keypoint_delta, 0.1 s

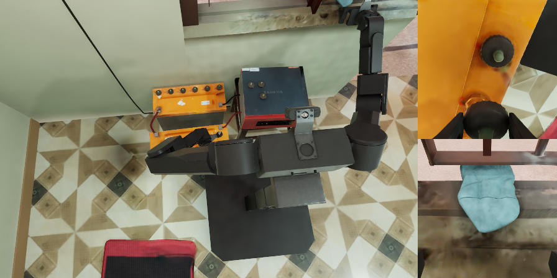R 622 900 868, -8 47 88, 100 -1 9, 99. L -29 1381 381, -1 100 -3, 41 -2 -91, 35. Camera 1837, 0 96 29, 100 0 0

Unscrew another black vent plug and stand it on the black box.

R500500500495500500504500501 L537450524502501512508498504
